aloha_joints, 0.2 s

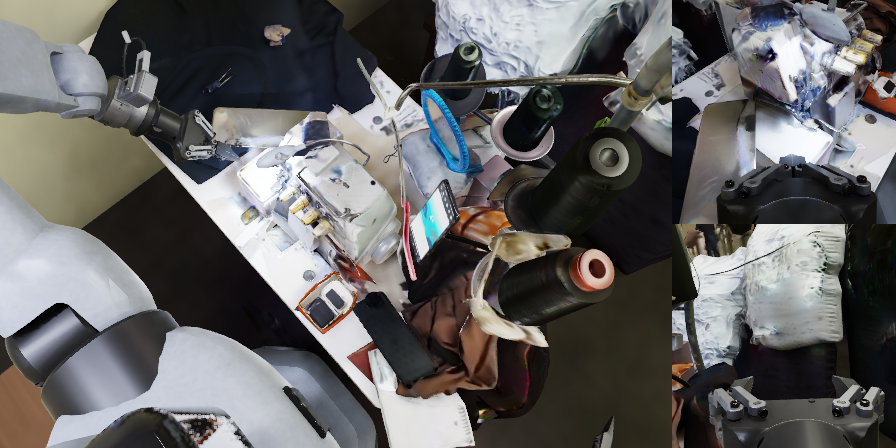R joints -98 61 71 134 41 -36 -29, 413 -319 241, 91 29 -29, 30 -96 -3, 90. L joints 56 36 37 -112 -72 -32 30, 283 415 135, 47 -52 -71, -75 -66 -1, 0. Camera 138 -16 973, 22 25 -94, 75 -67 0
[0.980, 0.635, 0.649, -1.947, -1.259, -0.552, 0.520, 0.00, -1.713, 1.065, 1.236, 2.336, 0.723, -0.627, -0.499, 1.00]

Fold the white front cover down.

[0.891, 0.622, 0.753, -2.028, -1.203, -0.583, 0.462, 0.00, -1.713, 1.065, 1.236, 2.336, 0.723, -0.627, -0.499, 1.00]
